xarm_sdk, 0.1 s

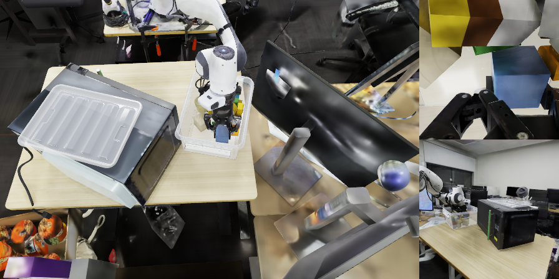R 836 218 31, 34 -1 -94, 20 98 6, 52. Camera 1345 137 948, -47 3 -88, 7 100 -1
arm.set_servo_cartesian([836.5, 218.2, 31.1, 176.3, 19.4, 167.4])
arm.set_gripper_position(504)

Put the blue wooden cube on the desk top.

arm.set_servo_cartesian([836.3, 218.2, 72.3, 176.4, 19.3, 167.4])
arm.set_gripper_position(122)
